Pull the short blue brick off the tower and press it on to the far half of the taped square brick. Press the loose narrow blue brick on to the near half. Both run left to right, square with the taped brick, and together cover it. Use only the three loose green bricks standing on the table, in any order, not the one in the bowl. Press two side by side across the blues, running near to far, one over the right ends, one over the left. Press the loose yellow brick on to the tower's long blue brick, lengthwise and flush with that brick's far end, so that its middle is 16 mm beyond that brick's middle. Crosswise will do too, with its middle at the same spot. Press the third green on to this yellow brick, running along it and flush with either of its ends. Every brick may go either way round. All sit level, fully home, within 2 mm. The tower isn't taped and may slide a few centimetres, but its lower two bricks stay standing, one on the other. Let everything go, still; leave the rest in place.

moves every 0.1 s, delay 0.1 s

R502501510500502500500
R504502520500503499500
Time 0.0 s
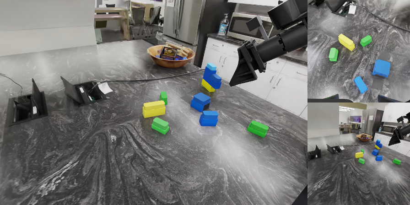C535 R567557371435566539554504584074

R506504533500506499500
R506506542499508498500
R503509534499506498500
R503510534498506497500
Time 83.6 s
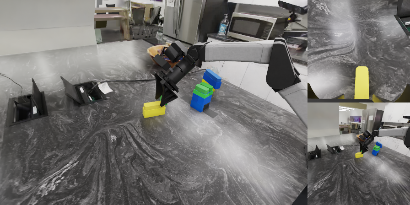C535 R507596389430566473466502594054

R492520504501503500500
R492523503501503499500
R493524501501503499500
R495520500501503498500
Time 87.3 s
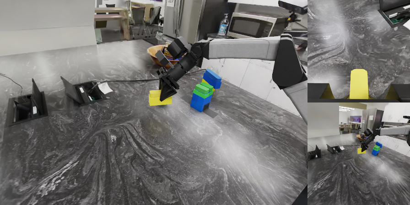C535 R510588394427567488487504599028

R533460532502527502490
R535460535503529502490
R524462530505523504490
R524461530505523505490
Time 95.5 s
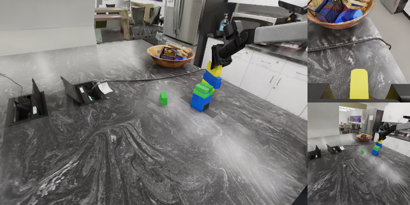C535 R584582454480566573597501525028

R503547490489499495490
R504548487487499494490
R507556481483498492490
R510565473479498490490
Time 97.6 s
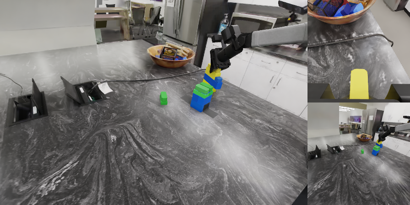C535 R584587454480567571597500526028

R498503502
R499503501
R499503500
R500503500
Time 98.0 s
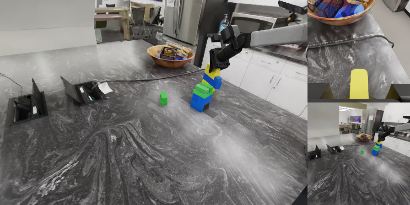C535 R583587454480567572596500526028

R500503499
R500503499
R500502499
R500502499
R500502499
R500502499
R500502499
R500502499
R500502499
R500502499
R500502498
R501502499
R501501498500500500540
R500501498500500500540
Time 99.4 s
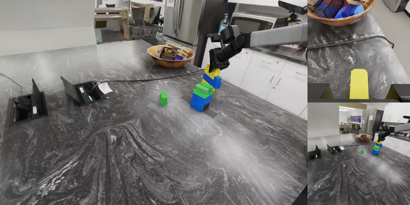C535 R583587455480567572596500526029

R501500498500500500540
R501500498500500500524
R501491497
R502483495
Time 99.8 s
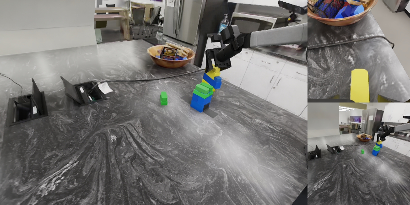C535 R583587455480567572596501526073

R502468493
R503453491
R497439485
R492434477502501501500
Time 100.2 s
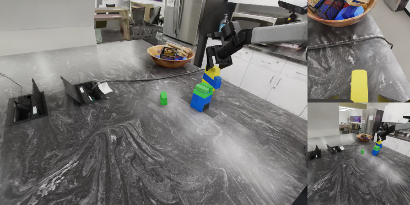C535 R583580455480567571596500526073

R483448469
R473463462502503500500
R468476460502504501500
R479483470502505501500
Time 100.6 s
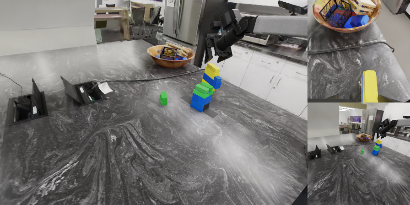C535 R573571447479567571596501528073

R484487473502507501500
R484489474503508501500
R481489473504509501500
R485487477505507501500
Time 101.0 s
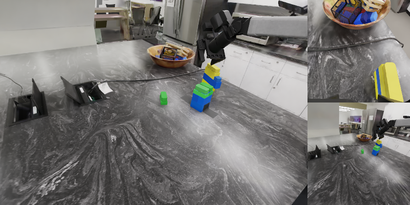C535 R564573440481567572597500525073

R480488475505506502500
R480491476505507502500
R476491476506508503500
R483490483506508502500
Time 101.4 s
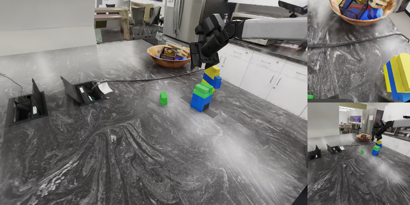C535 R555574432483566573597500523073

R479496482506507502500
R478501482505508502500
R473506481505509502500
R478506485504507501500
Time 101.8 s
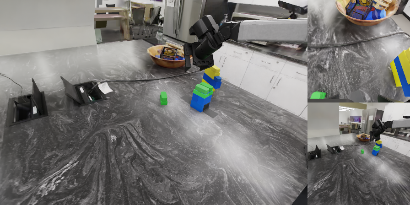C535 R546575425485563576598500519073

R476505485505507502500
R477502485505508502500
R473502483506508503500
R479500487505507502500
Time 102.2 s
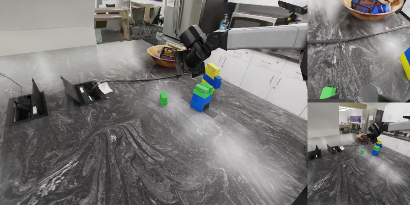C535 R536580420487561578599500516073

R480506483504506501500
R479508484504507501500
R477511483505508501500
R482508486504507501500
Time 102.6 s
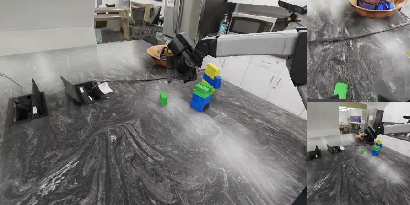C535 R527585414489559580599501513073

R486509485504506500500
R490507489503505500500
R490504492504505501500
R492503495504505501500
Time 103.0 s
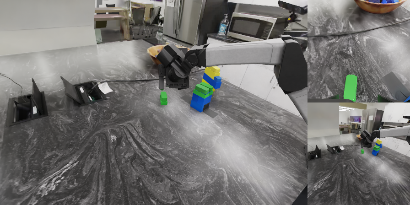C535 R521591409491558581599500511073

R494501495503504501500
R495500495503503500500
R497499496503503500500
R497498497503503500500
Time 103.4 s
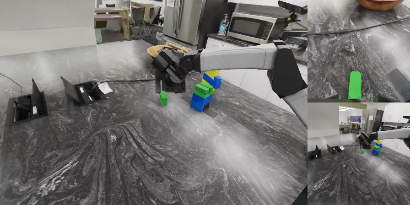C535 R519594408492558581600501509073

R498499497503503500500
R497499496502503500500
R498500496502502500500
R498498497502502500500
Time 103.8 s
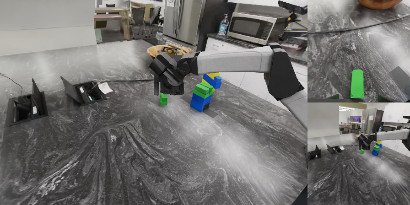C535 R517596407493557582600501508073

R500496498503502500500
R501495499503502500500
R501494499503502500500
R501493499
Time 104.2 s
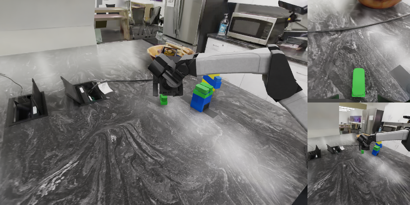C535 R517597407493557582600500508073

R501494499
R501494499
R501495500
R501496500
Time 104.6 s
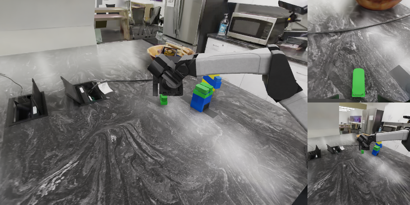C535 R517596406494555583600500507073

R501496501
R500496501
R500497500
R500497500
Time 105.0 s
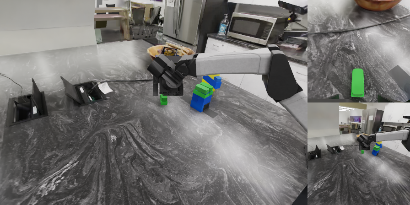C535 R517596406495555583600500506073

R500498500
R500498500
R500498500
R500498500
R500498500
hold
R500498500
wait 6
R500502507500500501481
R500506514500500501481
R499508517500500501491
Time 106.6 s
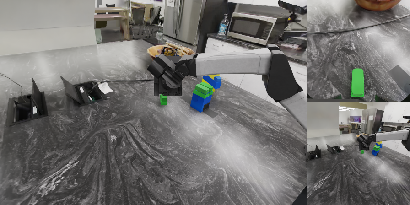C535 R517596406495555583600500506044

R498511520499499501510
R498518519
R497525517
R495525511
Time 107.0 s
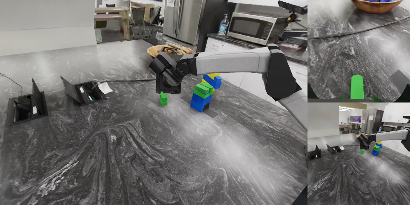C535 R517595412494554584600503505053

R495532508498498498500
R496536506498498497500
R498538507497499496500
R500538507497499496500
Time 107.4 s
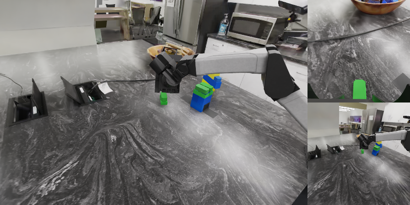C535 R516597413493553585600504506053

R500534507497499496500
R500531507498499497500
R500530507498499497500
R500532507497499497500
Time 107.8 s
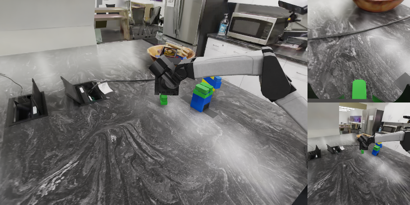C535 R516600414493553584600504506053

R501533506497499496500
R502532505497499496500
R501529504497499496500
R501526503497498496500
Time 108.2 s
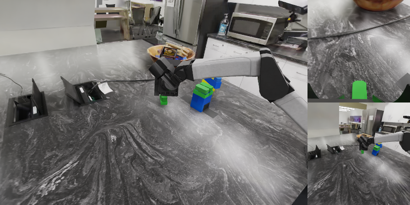C535 R516602415493553585600504506053

R501526502497498496500
R501525502497499496500
R501525502497499496500
R502523502497499496500
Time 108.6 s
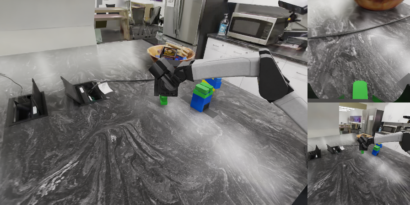C535 R516605415493554584600503506053

R501513502
hold
R498493501
R498494501
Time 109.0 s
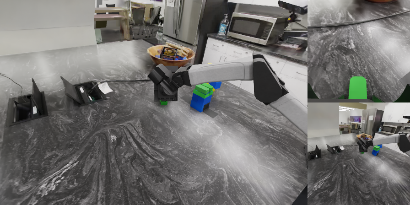C535 R516610416494556583600500507053

R499495500
R499497500
R500498499
R500498499
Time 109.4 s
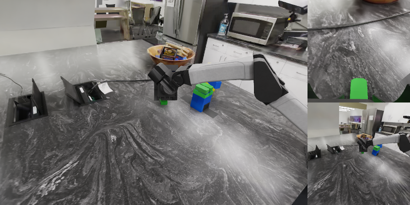C535 R516609416494556583600501507053

hold
hold
R501499499500500500460
R501499499500500500460
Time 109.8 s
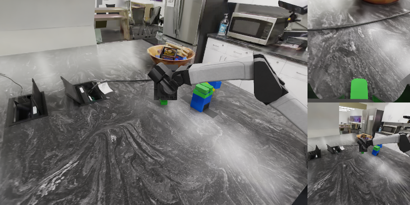C535 R516609416494556583600501507041

R501499499500500500460
R501499499500500500473
R501499499500500500473
R501499499500500500473
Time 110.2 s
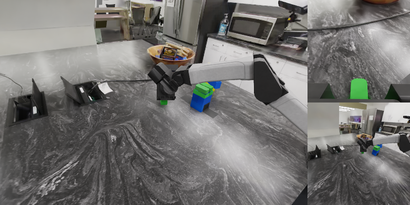C535 R516609416494556583600501507028

R501488499
R501478499
R506460501
R509443504501498501490
R517426509502497502490
R524414514502496503490
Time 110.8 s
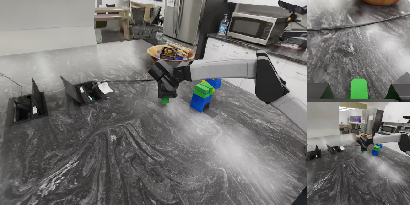C535 R518603416495557582600498508028

R521432513502497503490
R531444515501496501490
R539458515499494498490
R542471515498493497490
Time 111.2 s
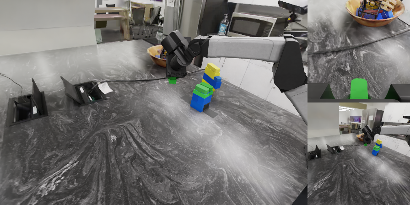C535 R527580420490555583599501511028

R540470519500493500490
R535468521502493502490
R520473515502494503490
R519477515503493504490
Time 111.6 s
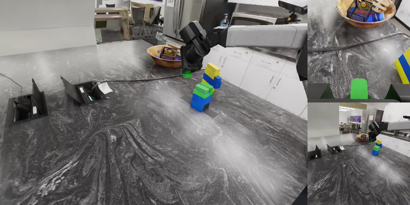C535 R541575426490558581599498514028

R522482515503493504490
R530485516502493503490
R524482518503495503490
R524482520504495504490
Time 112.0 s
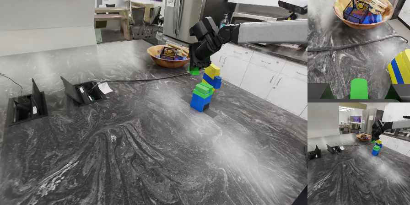C535 R553573430487559579598498518028

R525485518504494504490
R530489518503493503490
R523488516504494503490
R521488517505495504490
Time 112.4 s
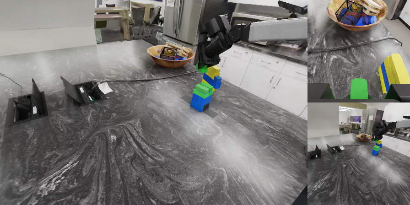C535 R564573435484560579598499521028

R516489514505495504490
R514490513504495503490
R512489512504496503490
R509488511504497503490
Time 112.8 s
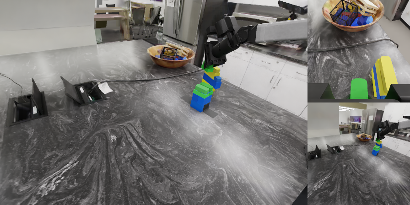C535 R570574438481559578597499524028

R508489508504497503490
R506489507504497503490
R506489507504498503490
R506489507504499503490
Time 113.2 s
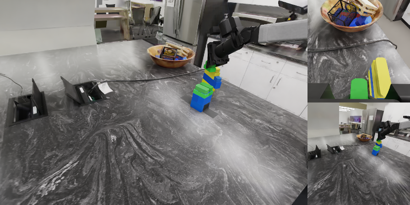C535 R573574440480559578597500525028

R506489508504499503490
R507490507504499502490
R505489506504499502490
R503488505504499502490
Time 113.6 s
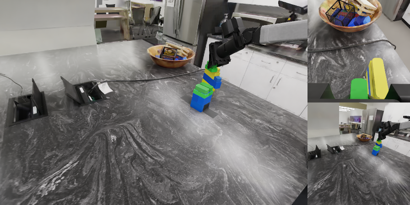C535 R575575441479559578597500526028

R500487504504499502490
R499487503504499503490
R500487503504499503490
R500487504504500503490
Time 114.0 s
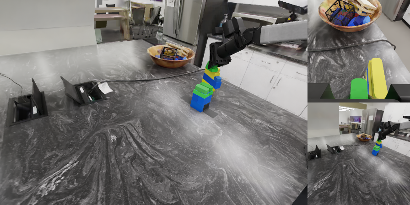C535 R575575441479559578596500526028

R500489504504500502490
R500492503
R500497502
hold
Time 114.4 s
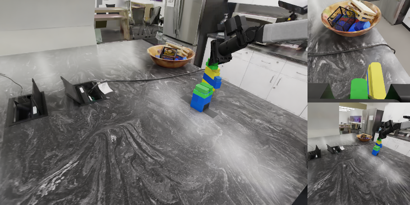C535 R575571442477555580596501527028

R501503500
R501503499
R501503499
R501502499
hold
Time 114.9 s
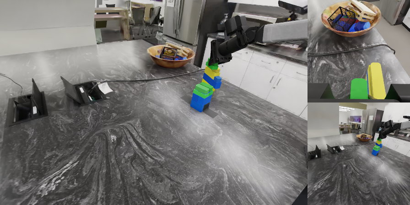C535 R575572442477556580596501527028

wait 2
R504501505
R509501509
R515502515
R517503520
R516504521
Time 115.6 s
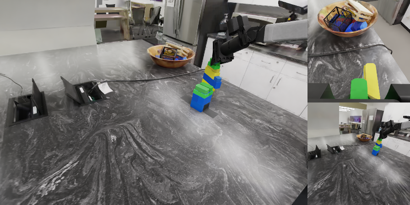C535 R580572445479556580597501525028

R512504522
R504504519
R499505516
R495507511
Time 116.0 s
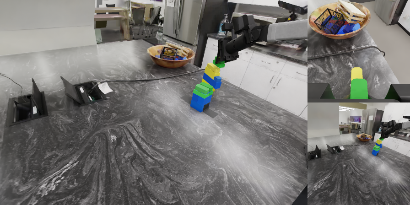C535 R586571449480555581597501524028

R493509508
R493510507
R494511507
R494512507
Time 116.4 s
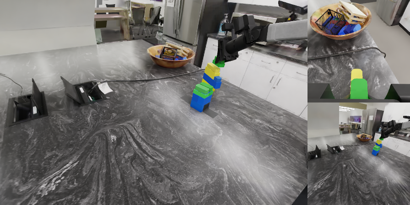C535 R586571450478555581597501525028

R495514506
R495516505
R496518504
R496520504
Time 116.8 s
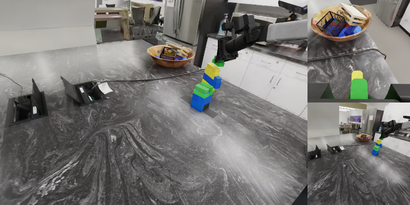C535 R585571451478553582597501526028

R496522503497499499490
R497525503497499498490
R496527503497499498490
R497530503496499498490
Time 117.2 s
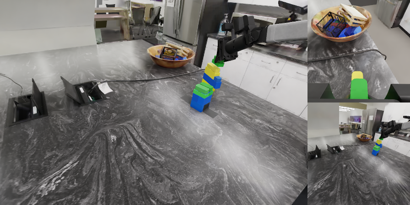C535 R585572451478553582597501526028

R496531503496499499490
R496529502497499499490
R497526502497499499490
R500536496493499497490
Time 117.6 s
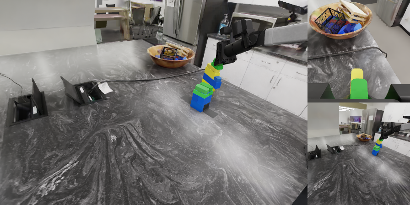C535 R585576451478554581597501526028

R502547490488499495490
R504553486485499493490
R508564478480499491490
R512577470475499488490
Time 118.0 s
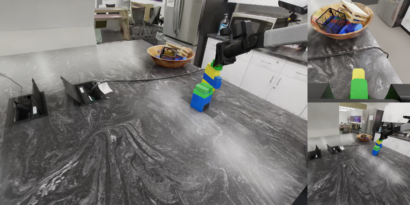C535 R585577451476553581596502527028

R512575470475499488490
R512573470476499488490
R512570470476499489490
R512566470477499489490
